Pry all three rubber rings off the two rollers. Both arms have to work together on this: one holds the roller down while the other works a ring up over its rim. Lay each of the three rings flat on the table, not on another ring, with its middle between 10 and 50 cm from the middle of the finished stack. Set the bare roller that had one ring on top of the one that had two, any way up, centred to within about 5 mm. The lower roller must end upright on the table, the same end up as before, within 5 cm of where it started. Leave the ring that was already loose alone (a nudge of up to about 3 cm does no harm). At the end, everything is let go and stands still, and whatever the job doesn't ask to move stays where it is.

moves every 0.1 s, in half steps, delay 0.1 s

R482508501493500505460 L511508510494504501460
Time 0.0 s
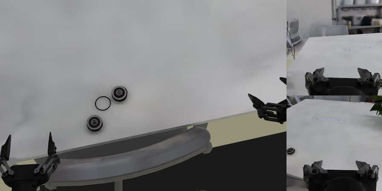C569 R567722334465561571589499545090e647632220 L432718309493530595600503507089e444694151

R463514505488500512460 L521514519490510503460
R444522510483500518460 L534514531485514506460
R434528510479500519460 L537524534481516507469e441526556
R444522510484498514460 L532514529487514504480e446518549
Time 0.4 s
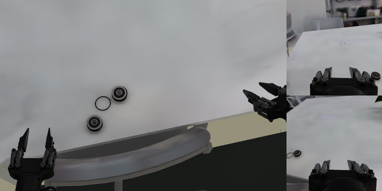C569 R557726334458565564589516542034e648631230 L439722314500541591600506497037e438697158

R444522510486496514473 L528520528485512504491
R438530509481498519489 L536528532481514505500
R448526509484498514500 L530518531487512506500
R448528509484498514500 L528520528487512506500
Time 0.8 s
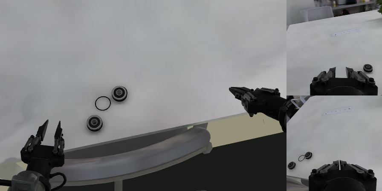C569 R546730335450566556586531540006e646629246 L444726319506551586599509488028e423698171

R438532509481498519500 L536530530481516505500e270418624
R451532505484498514500 L523530524482516510500e323422618
R451536503482498512500 L523530524482516510500e388436615
R441540503479498517500 L534532529481516507500
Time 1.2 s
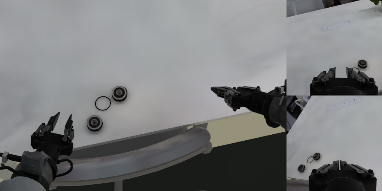C569 R535735337442566548581547534006e641628262 L452732324513562578597508477028e397688192

R449534505484496514500 L520522529487512508500
R449534505484498514500 L524526528485512508500e454446606
R441536505479500519500 L528534528481516507500e455432625
R449534503484498514500 L516522531487514508500
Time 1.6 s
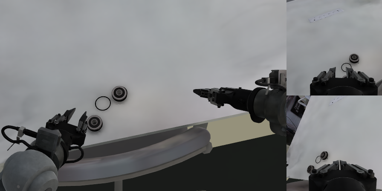C569 R524740338433563539574562526006e634629275 L459737330518572568594509466028e387678214

R451536503484498514500 L514526528485512508500
R441538503479498519500 L530534529481514505500
R451536505482498514500 L520524529487512506500
R449536505482498514500 L518526529485512508500e506440596
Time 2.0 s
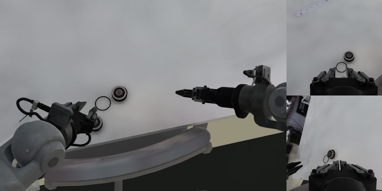C569 R514746339426560531566573518006e625633286 L464742335521579558590508457028e385667234

R439538505479500519500 L526534528481514507500e518430612
R449534503484500516500 L517522533487512508500
R450534499484498514500 L510526528487510508500
R451532503484500516500 L517530525485510506500
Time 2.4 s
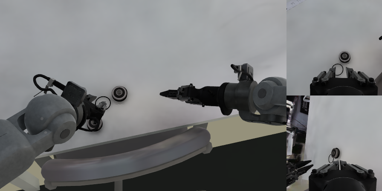C569 R504751341419553523556582507006e617640293 L469749339522587545585505448028e388657252

R453530505486500514500 L516524527487510506500e537450576
R466524499489498508500 L503518521491506505500e526456554
R472518500491500507500 L501514518493506505500
R473514502493500507500 L504514515493506503500
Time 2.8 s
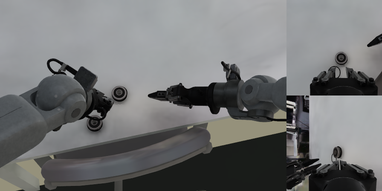C569 R497755342415549520549587500006e610647297 L473753343522590536582503442028e394649264

R476514500493500507500e488534498 L508510513494504501500
R480512501493500505500e493532495 L500510512495502503500e523462536
R486510500495500505500 L503508510495502503500e525456536
R490508501 L499502508
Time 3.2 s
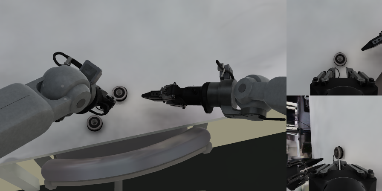C569 R494757342413546517546589496006e608652297 L475755344523592532580501440028e399645269

R488508500497500504500 L499504508498502502500
R486506500495500503500 L501508506496504501500e523468526
R484508500493500503500 L503506510e528460532
R488504500e501522490 L496500512
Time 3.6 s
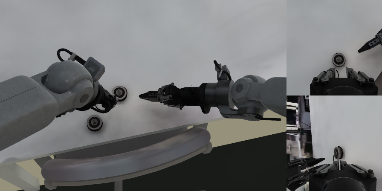C569 R492758343412544516544590493006e606654297 L476756345523593530578501438028e402641273

R494502499e506518489 L495502505
Le505490507
R504502501 Le505490507
hold
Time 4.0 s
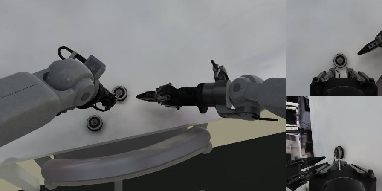C569 R491758342412544516543590493006e606656297 L475756346522593530578501438028e404638275

hold
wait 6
L504502503498486500500
R500502500 L507504507498470500500
R498504502 L513506508500466500500
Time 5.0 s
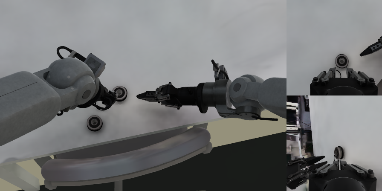C569 R491759343412544516543590493006e606657297 L475756347518593532585501448028e405639276

R496504501500498500500 L514508504500466498500e522500515
R494502499 L516508502500466498500e525494520
R492500501e501514494 L507508505500468502500
R492502501e501516492 L509508505500466500500
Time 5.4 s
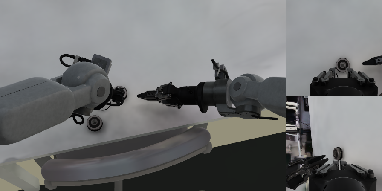C569 R490759343412544515544590493006e606657296 L477758349510593536596501472028e409641278

R496502501500500502500 L509510505500464500500
R500504502 L510510503498466500500
R496502501 L509510505498466500500
R492502501502498502500 L505512505500464500500
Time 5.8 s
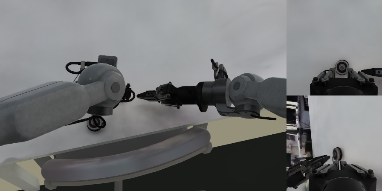C569 R491760344412544515544590493006e606659296 L478759350500593536600501498028e413646280

R492502499 L506514503500464500500
R494504499 L504514499500472500500
R492502499500498500500 L504510501500480500500
R492502499 L500512498498490500500e503526492
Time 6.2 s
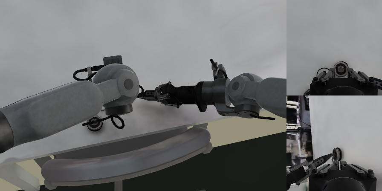C569 R490761344411544515543590494006e605660296 L479761350492593536598501519028e417651280

R492500501 L500514500e499526490
R492502501 L498514498
R492502501500498500500 L494512499
R492502499 L498510500
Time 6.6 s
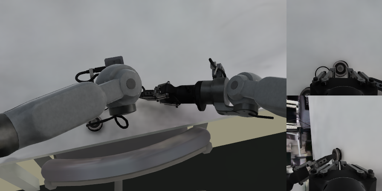C569 R490761344411544514544590494006e604660296 L479764350492593535598501520028e418655280

R494502499 L498512498
R494502499500498502500 L500508498500500500480
R492502499 L501506496500500500480
R492504501 L499504496500500500487
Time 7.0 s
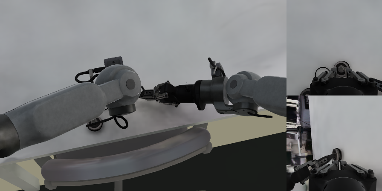C569 R489762345411543514543590495006e603661297 L479764351492593536598500520019e418655280

R492502499500496500500 L499504496500500500491
R492502499 L501502494500508500491e491510491
R494502501 L501498494500518500491e485506490
R492502501 L501498494498526500490
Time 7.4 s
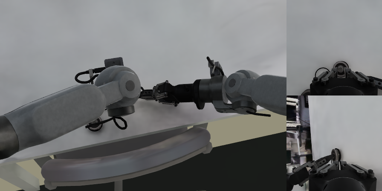C569 R489762345411544512543590495006e602661297 L479764351494593537599500514019e417655279

R494502499 L500496498498532500490
R492502497 L498496500500534500490
R494504499 L494496499502534500490
R492504499 L496498499500534500490
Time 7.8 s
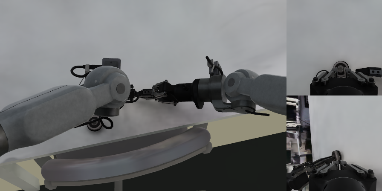C569 R488763345411544512543590495006e601662297 L480764350504593536599500489019e414652278

R492502499500498500500 L496498501500534502490
R492502499 L495496503502534502490
R494502499 L491496505502532500490
R494502499500496502500 L491498505500532500490
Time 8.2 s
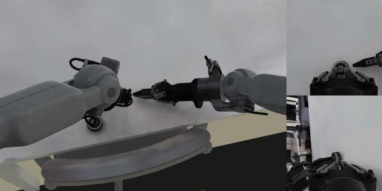C569 R488763346411544512544590496006e600662298 L481764350514593534593500463019e412647279

R494504499 L491498505500532502490e510452518
R494506501 L491498507502532502490e517448523
R492504497 L491498507502534502490
R492504497 L491498505502534502490
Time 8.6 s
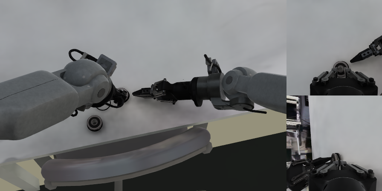C569 R488764346410543511543590496006e599663298 L481764350522593529581499441019e414640281

R492504497 L493498507502534502490
R494504497 L497498506502526500490
R494502497 L495500507502520500490e518478513
R494502497 L497504504500510502490e519482511
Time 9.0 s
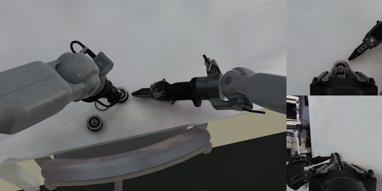C569 R487764347410543511543590496006e598663298 L481764350528593525567499426019e416637283

R494502497 L495506505
R494502497 L496506501
L494508499
L496508497
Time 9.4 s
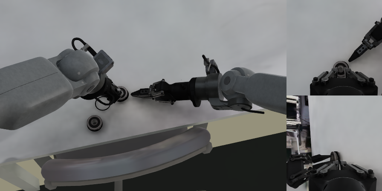C569 R487765346410543510543590496006e598664298 L480764351527593525566500425019e418635284

L496508497
L497508495
L497508495
L497508493
L497506495
L497506495
L497506493
L497506495
L497506495
L497508495
L497508495
L497506493
R495502503500498498500 L497506493
R489506508 L497506493
R487504508 L497506493
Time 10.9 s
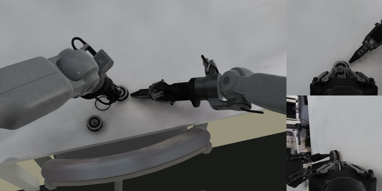C569 R486766347411544510544590496006e597664299 L480764352527593525567500425019e418635284

R489500504 L497506493
R494500501 L497506493
R495502503 L497506493
R497500504500500500494 L497506493
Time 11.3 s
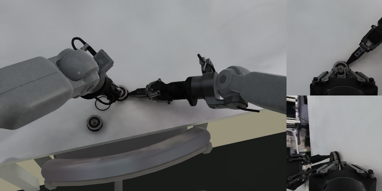C569 R484766347411544509544590497006e595665299 L480764352527593525567500425019e418635284

R498498502500500500494 L497506493
L497506493
L497506493
L497506493
R502494500 L497506493
R504492501 L497506493
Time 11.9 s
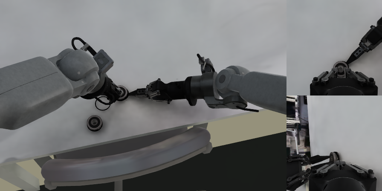C569 R484766347411544509544590496001e595664299 L480764352527593525567500425019e418635285

R504486503 L497506493e508492503
R503480505 L497506495e507492505
R497478506 L493508495
R491478505 L491506495
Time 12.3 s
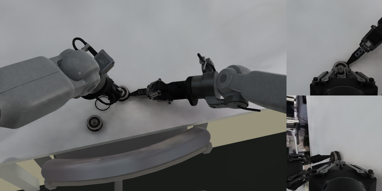C569 R485765347411545509545589496001e596663299 L481764352528593525567500425019e419634285

R489480504 L491506495
R487478504 L491506495
R487480504 L490504497500500502514
R489480504 L490502497500500502510
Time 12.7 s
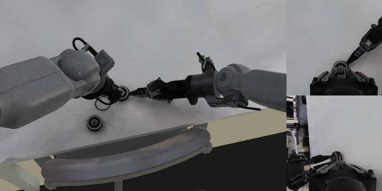C569 R485764347412546509546589496001e597662299 L481764352528593525566500425020e419634285

R489482504 L490498497500500502507
R489482506 L492496497
R489482508 L494480499
R489482508 L494464499
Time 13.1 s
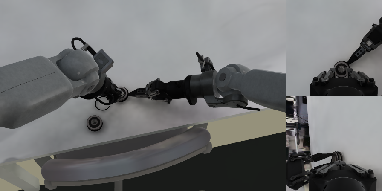C569 R484763347411545509545589496001e597662300 L480763351527593524566501425027e418632285

R489486504 L497460495
R490490501 L499462494
R492492501 L501472494
R493488503 L499476494
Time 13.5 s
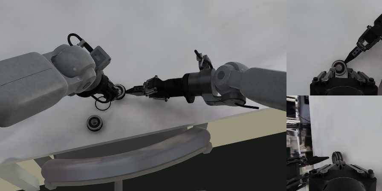C569 R482761347411544509544590496001e597661300 L479756350526593524566501425027e416627284

R498484502 L495476493e494468497
R502482502 L495480495e500470500
R507484505 L496488497
R509484505 L503494496
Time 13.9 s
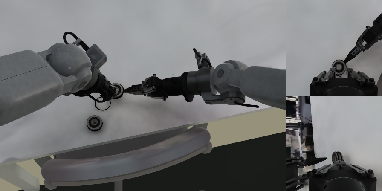C569 R481758347411544509544590496001e598660300 L477754349526593524567501425027e415624283

R507488505 L502494498
R505494505 L502494502
L502496502
hold
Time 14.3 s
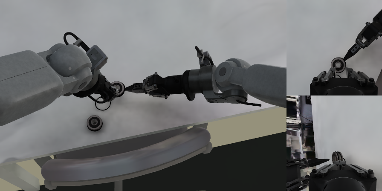C569 R482757347411544509544590497001e599659300 L477754349527593524566501425027e415623283

hold
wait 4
R500508500
R500514500
R500528498
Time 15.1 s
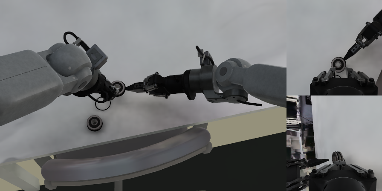C569 R483757348411544510544590497001e598660300 L478753349527593524566501425027e415623283

R497536493
R497534492 L503518507
R497526492 L506534511e521522511
R499520494 L506538511
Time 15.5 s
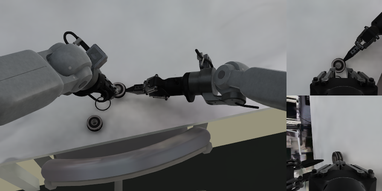C569 R482762348411544510543590497001e596662300 L478756350527593525566501425027e416625284

R499516494 L503532507
R499514492 L499526506502500500500
R499512492 L500522502
R499510492 L498520502
